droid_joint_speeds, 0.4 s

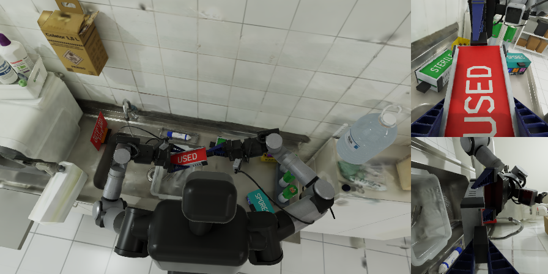R joints -53 -69 42 -102 -150 56 113, 347 -20 226, -15 96 -24, 18 27 95, 16. L joints -20 40 11 -115 110 83 127, 322 82 195, 7 -96 -26, -97 -13 22, 80. Camera -109 -14 1239, 47 1 -88, 5 -100 1

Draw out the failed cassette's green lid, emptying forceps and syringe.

[-0.09, 0.05, 0.11, 0.04, -0.01, -0.06, -0.03, 1.00, 0.00, 0.03, -0.02, 0.00, 0.01, -0.03, 0.00, 0.42]
